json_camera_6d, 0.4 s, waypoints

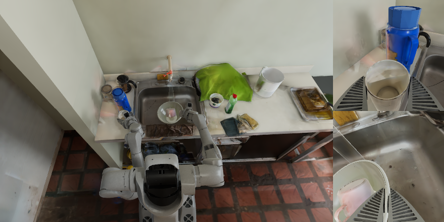R 139 7 1642, -15 -10 98, 97 16 16, 8. L -326 42 1418, -44 -25 86, 83 -48 29, 99. Camera 1342, -2 -56 -83
{"right": {"position": [0.139, 0.007, 1.642], "rotation": [0.173, -0.982, -0.075, 0.973, 0.159, 0.165], "gripper": 0.008}, "left": {"position": [-0.326, 0.042, 1.418], "rotation": [-0.341, -0.843, -0.415, 0.829, -0.478, 0.290], "gripper": 0.099}}

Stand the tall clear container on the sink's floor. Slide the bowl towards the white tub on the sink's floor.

{"right": {"position": [0.166, 0.008, 1.642], "rotation": [0.176, -0.982, -0.065, 0.970, 0.162, 0.180], "gripper": 0.001}, "left": {"position": [-0.267, 0.024, 1.431], "rotation": [-0.243, -0.890, -0.385, 0.921, -0.337, 0.198], "gripper": 0.092}}
